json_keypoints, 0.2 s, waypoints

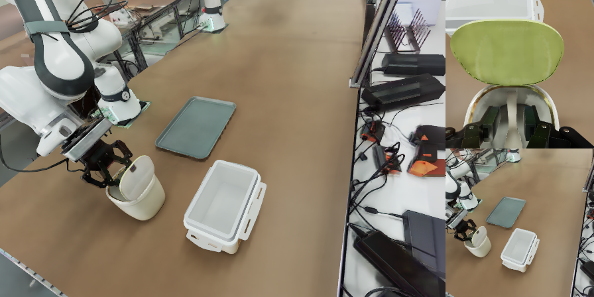R 415 -365 145, 55 0 -84, 0 -100 0, 30. Camera 843 -535 645, -34 56 -76, 91 41 -11
{"arm": {"points": [348.9, -365.2, 245.4, 414.5, -340.2, 144.8, 414.6, -390.7, 145.0]}}

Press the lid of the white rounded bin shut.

{"arm": {"points": [355.0, -363.5, 297.6, 412.3, -353.2, 192.2, 412.5, -373.4, 192.2]}}
